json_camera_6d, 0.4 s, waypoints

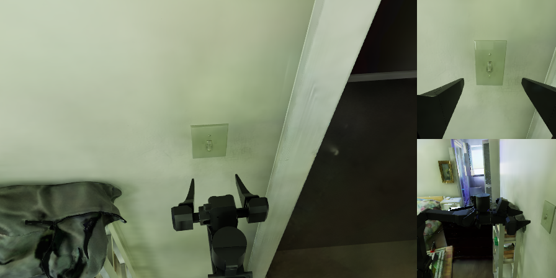R 14 89 871, -12 -81 58, 99 -9 7, 86. Camera 1182, 0 -55 -83
{"arm": {"position": [0.014, 0.089, 0.871], "rotation": [0.000, -0.586, -0.811, 0.993, -0.095, 0.069], "gripper": 0.086}}

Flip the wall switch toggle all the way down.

{"done": true}
